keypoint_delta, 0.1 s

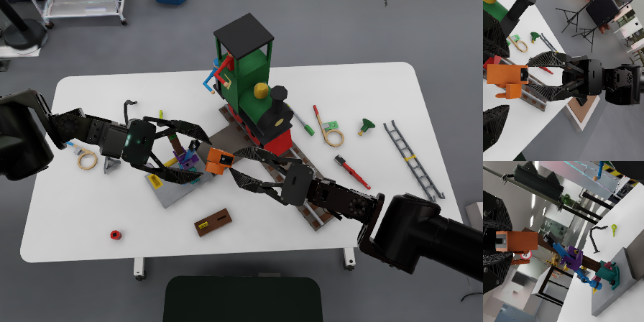R -21 608 252, -90 17 40, -30 43 -85, 27. L -81 597 256, 86 50 -6, -30 42 -85, 62. Camera 856, -1 92 39, 100 1 0

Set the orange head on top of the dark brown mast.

R500500500492512477508488524 L500502500499502496502498504
